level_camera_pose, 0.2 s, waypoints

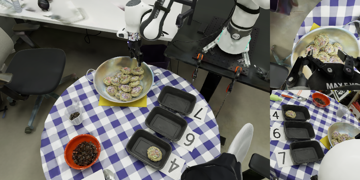R 2 825 817, 3 100 -9, 46 -10 -88, 83. Camera 958, 0 80 60, 100 0 0
R500706454503600491546490412083

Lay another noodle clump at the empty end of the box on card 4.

R503705458503599490549490413083
